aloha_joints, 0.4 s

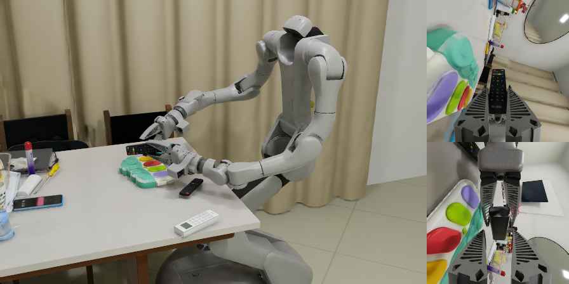R joints -96 -43 1 -101 -56 33 9, 579 -167 129, 75 61 -27, 15 24 96, 74. L joints 83 4 14 -76 -103 43 -10, 561 -135 125, 61 -79 9, 16 23 96, 52. Camera 969 1680 827, -33 -88 -34, -94 35 0
[1.440, 0.069, 0.237, -1.319, -1.802, 0.745, -0.172, 0.43, -1.671, -0.744, 0.015, -1.771, -0.978, 0.581, 0.160, 0.62]

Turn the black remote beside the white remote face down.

[1.440, 0.069, 0.237, -1.319, -1.802, 0.745, -0.172, 0.38, -1.639, -0.733, -0.009, -1.755, -0.987, 0.575, 0.164, 0.62]
